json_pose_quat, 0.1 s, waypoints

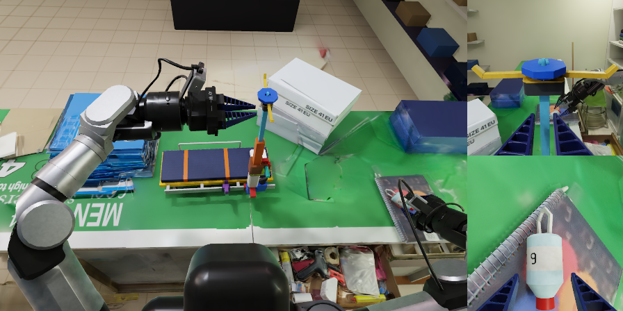R 404 -682 59, 73 8 -68, 58 -61 55, 54. L 438 -77 489, 4 -100 4, -100 -4 -3, 20. Camera -5 -1 922, 59 -6 -81, -4 -100 4
{"right": {"position": [0.404, -0.682, 0.059], "rotation": [0.143, 0.816, 0.420, 0.371], "gripper": 0.054}, "left": {"position": [0.438, -0.077, 0.489], "rotation": [0.491, 0.491, -0.488, 0.529], "gripper": 0.020}}

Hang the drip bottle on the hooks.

{"right": {"position": [0.411, -0.678, 0.055], "rotation": [0.144, 0.815, 0.421, 0.371]}, "left": {"rotation": [0.492, 0.494, -0.487, 0.527], "gripper": 0.021}}
